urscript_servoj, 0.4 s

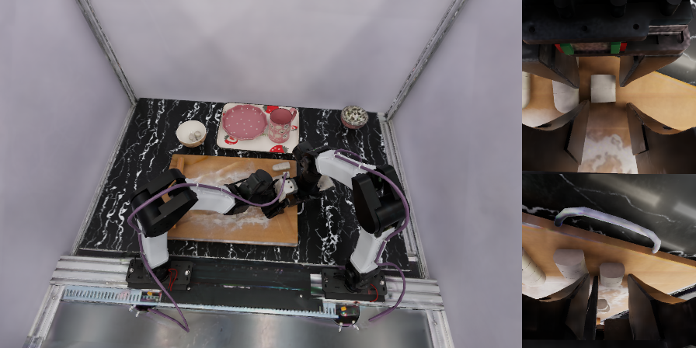R joints 26 106 68 -51 -8 94, 267 -105 43, -5 14 -99, -93 -38 -1, 44. L joints -53 107 50 18 15 10, 245 -72 36, 26 -75 -60, -94 -34 1, 45. Camera -162 1 934, 51 0 -86, 4 -100 2
servoj([0.4621, 1.8538, 1.1792, -0.8916, -0.1418, 1.6473]) # right
rq_move(126) # right
servoj([-0.9267, 1.8663, 0.8772, 0.3136, 0.2590, 0.1720]) # left
rq_move(125) # left

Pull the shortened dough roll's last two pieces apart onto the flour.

servoj([0.4656, 1.8741, 1.1560, -0.8729, -0.1365, 1.6507]) # right
servoj([-0.9318, 1.8812, 0.8769, 0.3700, 0.2395, 0.1604]) # left
rq_move(124) # left
